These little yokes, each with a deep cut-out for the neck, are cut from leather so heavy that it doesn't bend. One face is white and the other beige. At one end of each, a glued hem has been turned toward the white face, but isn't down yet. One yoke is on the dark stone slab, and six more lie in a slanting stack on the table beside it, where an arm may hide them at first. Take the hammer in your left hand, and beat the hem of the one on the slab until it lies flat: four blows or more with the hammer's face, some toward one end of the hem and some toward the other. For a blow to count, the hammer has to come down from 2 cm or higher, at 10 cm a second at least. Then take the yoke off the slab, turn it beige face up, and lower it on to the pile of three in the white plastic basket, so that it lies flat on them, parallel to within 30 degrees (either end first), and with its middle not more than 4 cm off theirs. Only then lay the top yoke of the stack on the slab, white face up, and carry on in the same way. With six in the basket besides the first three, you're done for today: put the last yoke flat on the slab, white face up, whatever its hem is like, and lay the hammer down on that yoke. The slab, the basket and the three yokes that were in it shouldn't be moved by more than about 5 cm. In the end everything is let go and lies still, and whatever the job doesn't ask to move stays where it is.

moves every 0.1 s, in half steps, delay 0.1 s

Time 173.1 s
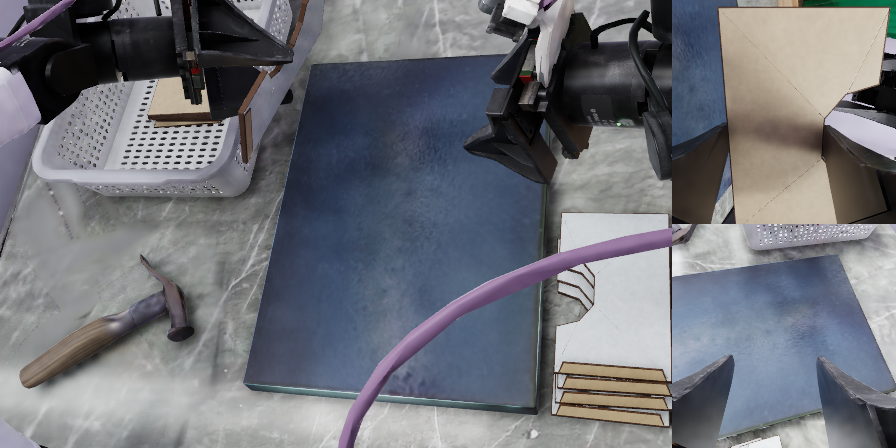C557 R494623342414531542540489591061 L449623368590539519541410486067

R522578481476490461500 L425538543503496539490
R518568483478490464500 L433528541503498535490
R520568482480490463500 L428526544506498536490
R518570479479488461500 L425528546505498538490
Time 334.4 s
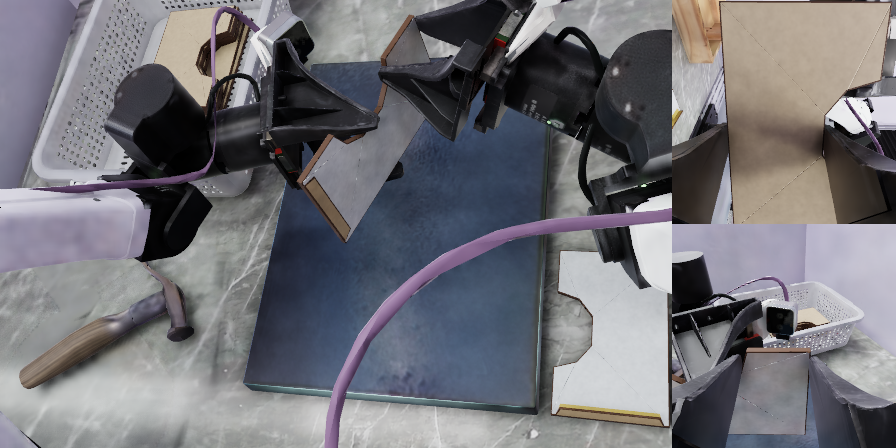C557 R481604350419474553555500584050 L475621340600497504497400504067

hold
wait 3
R500498500501500502514
R500498500501500502513
R500498500501500502513
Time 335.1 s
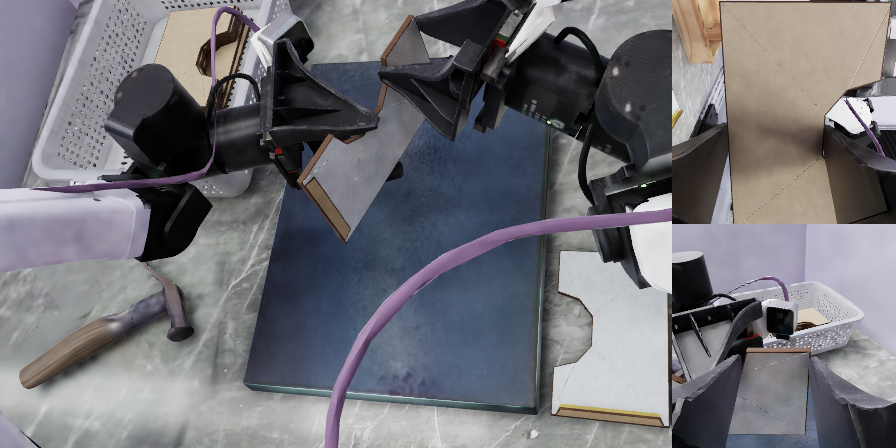C557 R481604350419474553555500584061 L475621340600498504497400504067

hold
L500496500
L500496500
R501504502 L500496500
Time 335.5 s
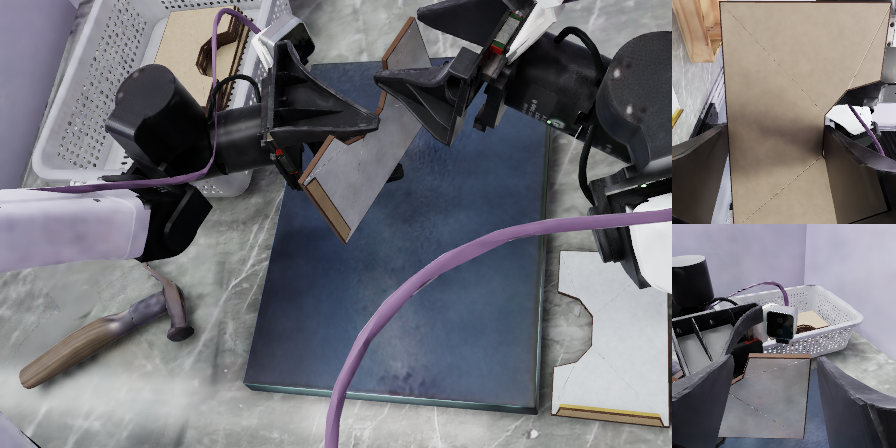C557 R481604350419473553555499584062 L475622340600498504498400505067

R512504493496500497500 L500496500
R525506484495498496500
R538516473491496484500 L486498512502500504490
R546534463487494475500 L471498522504498507490
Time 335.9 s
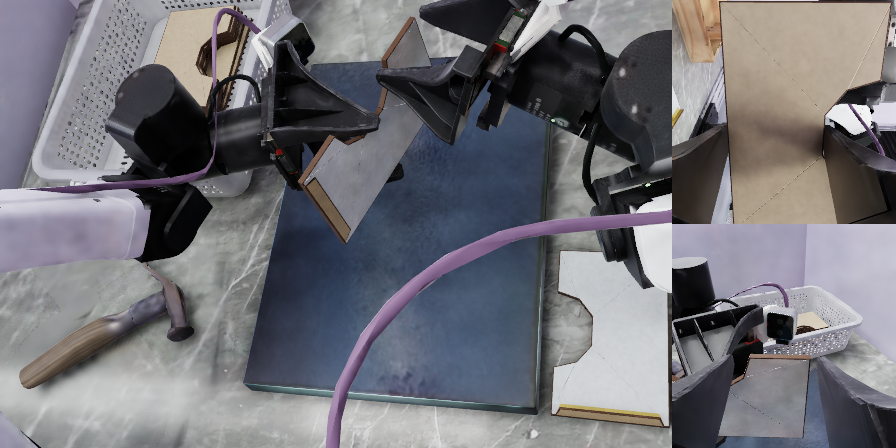C557 R484602348419473552555498584062 L475622340600498504498400505067

R537558464480490463500 L450502543508496519490
R526582468476486456500 L434502559512494526490
R513590477474486462500 L441500555512496526490
R510594481474486460500 L441502555514498529490
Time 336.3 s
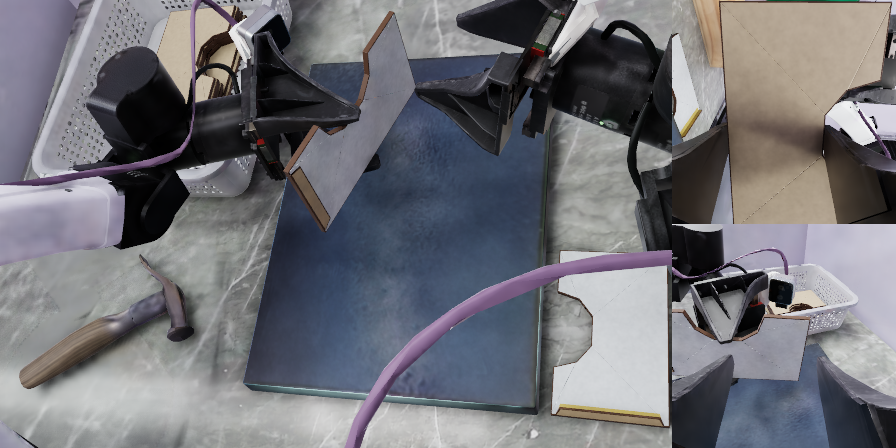C557 R489606344415489551552495585062 L467622348599507510507400500067

R512586480477488458500 L441514550512500534490
R513566482483488461500 L444518544509502534490
R517564477485488460500 L436518546508500536490
R518570474482486459500 L432520546509500538490
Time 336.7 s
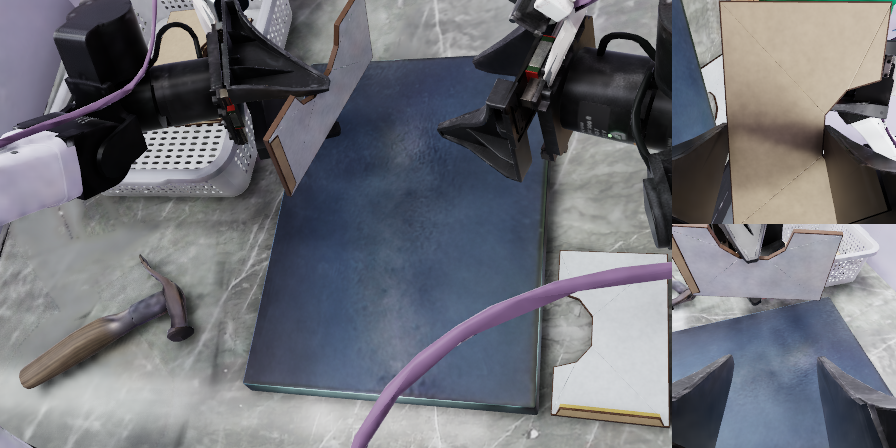C557 R491615342413508548548493587062 L460623356597521514523403493067

R517570473483488464500 L438518541507500535490
R518572470482486462500 L433522548507498537490
R519576467481486460500 L429536550503496539490
R520568473482488462500 L436542546499496537490
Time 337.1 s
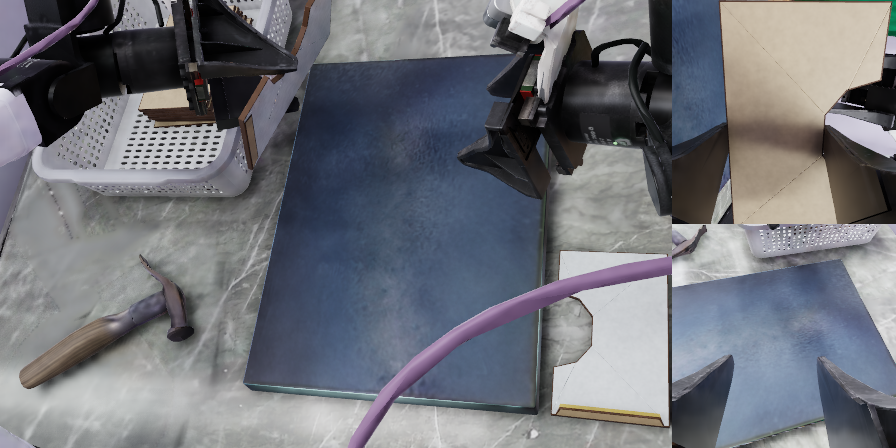C557 R493623340414526543542491590062 L451622364592535519538409485067

R520574473481488460500 L432546551500496538490
R519584469478488460500 L430546552500494538490
R518576470478488464500 L437538548501496536490
R517576468479486461500 L430536552502494538490
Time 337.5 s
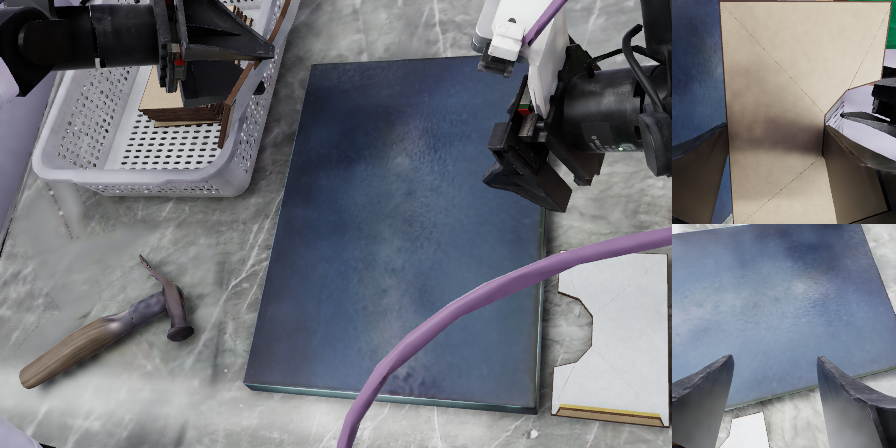C557 R497631338419544539539490592062 L442625373583550525555418482067

R514572467478484460500 L427536554502494538490
R512564468480486463500 L434534550500494534490
R514566467480486463500 L430536552501494536490
R517568464481486460500 L426538552502494538490
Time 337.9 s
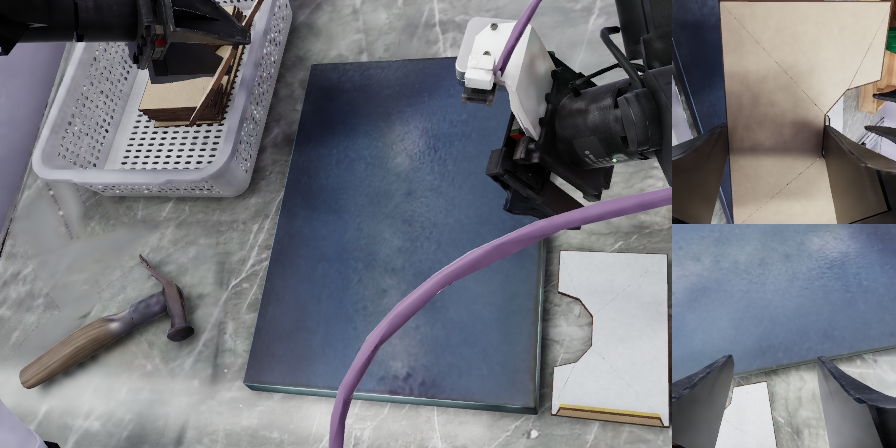C557 R499639335426560532533490594062 L434627381572561531568430479067

R515562469481486465500 L434534550502494533490
R517562468480486463500 L428534553503492535490
R519564469479486461500 L423534555504492537490
R518556470481486465500 L430530552502492533490
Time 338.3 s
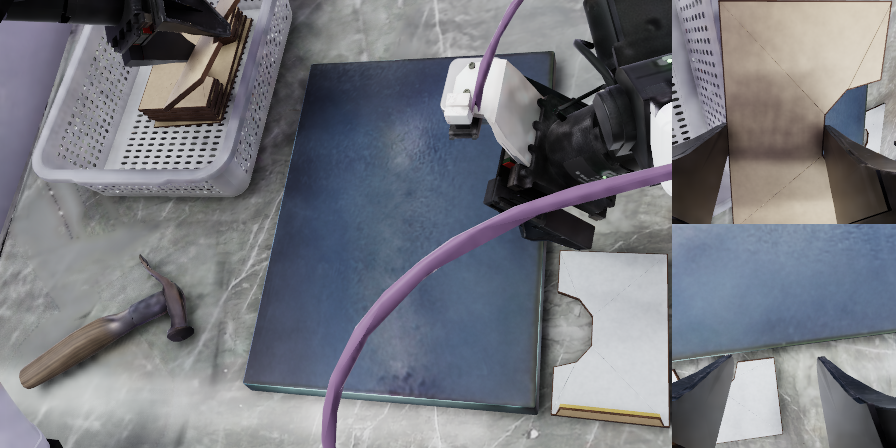C557 R501647333437574524527492596062 L425629390560571538580444478067

R518558470480486463500 L428532555503492535490
R519560469481486460500 L423534555504492537490
R519554472483486464500 L429532550502492533490
R516556471480486463500 L424534553503492535490
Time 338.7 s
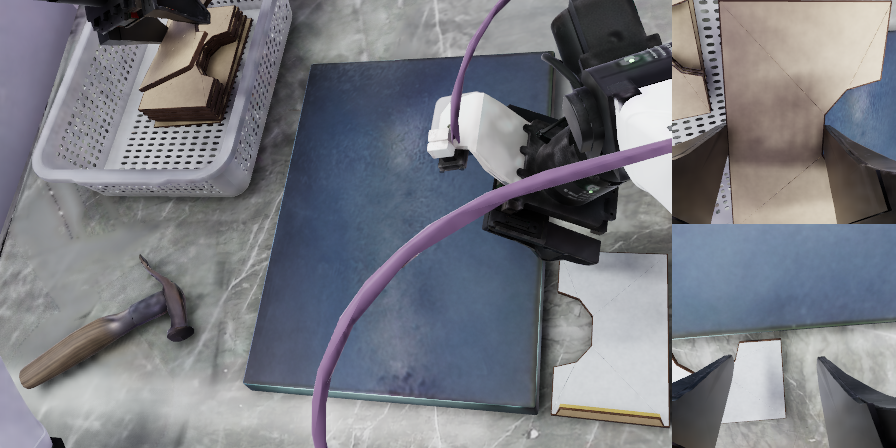C557 R503655330450585517522494597062 L416630399546577545589460478067

R518556474480486463500 L420534555504490537490
R514552476479488466500 L427532551505490534490
R511552478482488471500 L428534548505490534490
R510548481486490478500 L434534543503492530490
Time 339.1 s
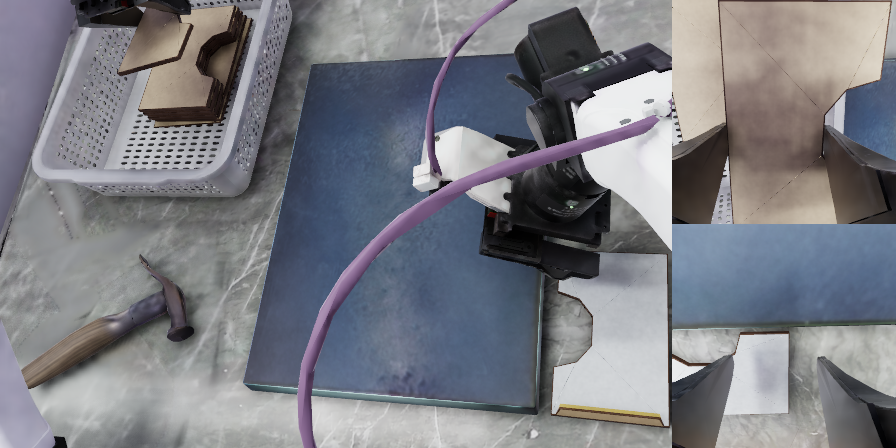C557 R505663328463592509517497598062 L407633407531580551595476480067

R508542485489492483500 L441532541504492528490
R506540485489492488500 L445530537502492524490
R503532485491492491500 L458528523498494517490
R501524481490494494500 L467530518499494514490
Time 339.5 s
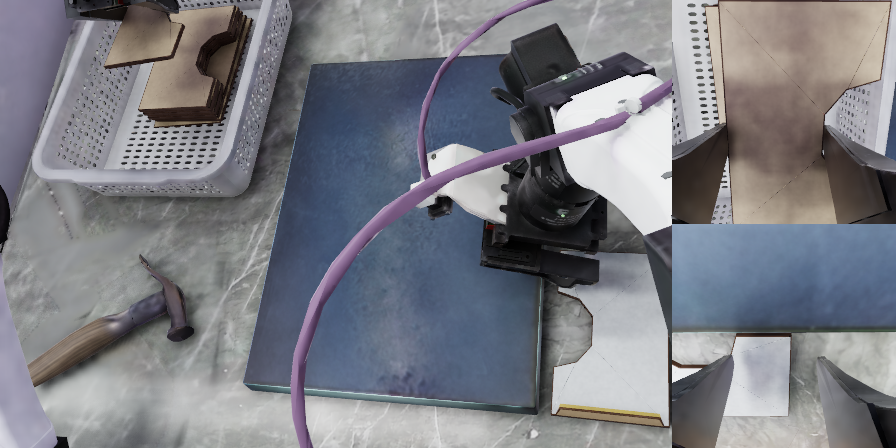C557 R506667329469595508516498599062 L402634412520581555598489481067

R498518480491494496500 L470534512500494512490
R499516478489494497500 L473538510499496510490
R499516478489494497500 L477536512500496509490
R499516478489494497500 L480516518507496508490
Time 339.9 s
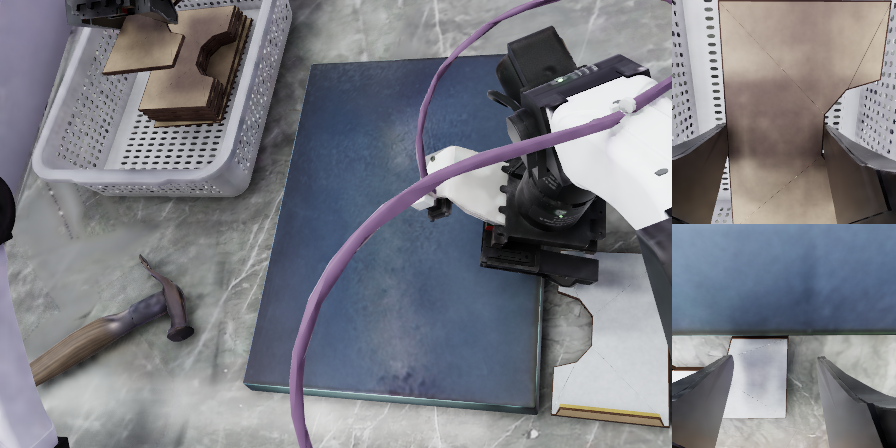C557 R506667329470595508516497599062 L399640412514584552598494482067

R499516478490494499500 L482512521508496507490
R500512479490494499500 L484512520508496507490
R502508483493496499500 L486502517507496505490
R501506486493498499500 L488494516508498502490
